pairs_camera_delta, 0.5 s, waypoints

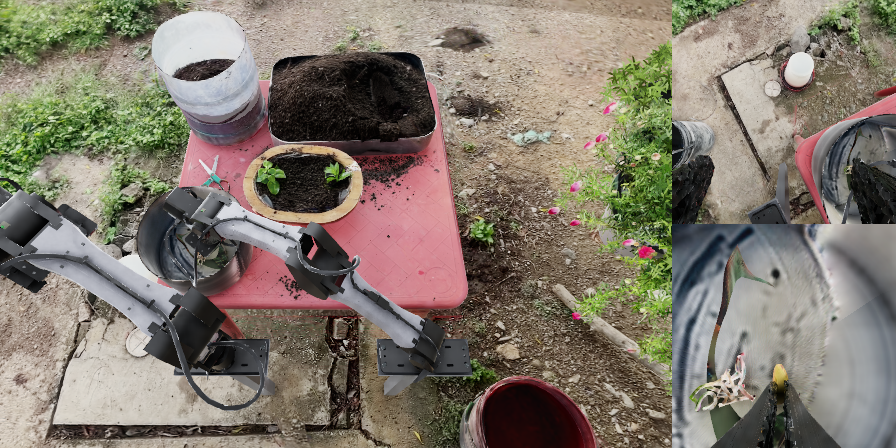R -323 42 1026, -30 24 92, 58 -72 38, 8. L -498 50 714, -43 20 88, 48 -77 41, 94. Camera 962, -1 -47 -88

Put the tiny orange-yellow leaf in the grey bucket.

R: position x=+0 y=+0 z=+0 grip=+26 | L: position x=+0 y=+0 z=+0 rotation rx=-0.1 ry=+0.1 rz=+0.0
